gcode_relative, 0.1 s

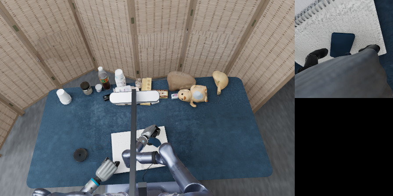R 383 -65 49, -13 -32 -94, 93 -37 0, 65, tips 15 76 131, 17 129 151, -9 77 98, -18 85 79, -40 99 85. L 217 191 51, 44 -10 -89, 59 -72 37, 39, tips -18 88 112, -3 123 140, 9 86 83, 29 82 79, 45 94 67. Camera -15 -37 1269, 50 1 -87, -1 -100 -2

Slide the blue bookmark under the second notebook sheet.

T1 G91 G1 X0.5 Y-0.2 Z-2.3 A0.0 B0.0 C-0.2 S64.2
T2 G91 G1 X0.0 Y0.0 Z0.0 A0.0 B0.0 C0.0 S39.4
